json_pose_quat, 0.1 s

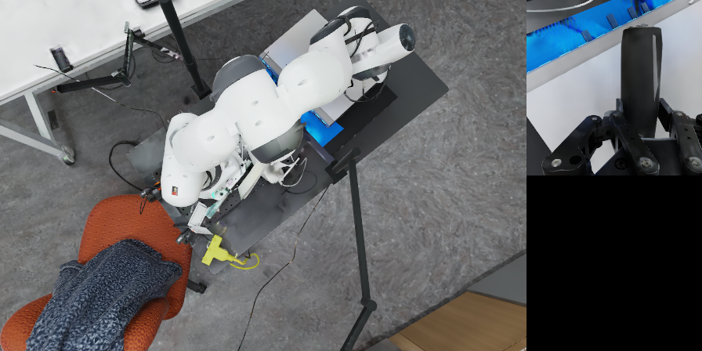R 575 0 205, -17 40 -90, 41 86 30, 45. Camera 38 -298 1249, 12 15 -98, 78 -62 0
{"arm": {"position": [0.575, 0.000, 0.205], "rotation": [0.128, -0.193, -0.956, -0.182], "gripper": 0.045}}

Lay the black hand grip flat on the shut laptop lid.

{"arm": {"position": [0.616, 0.006, 0.176], "rotation": [0.135, -0.199, -0.950, -0.197], "gripper": 0.005}}
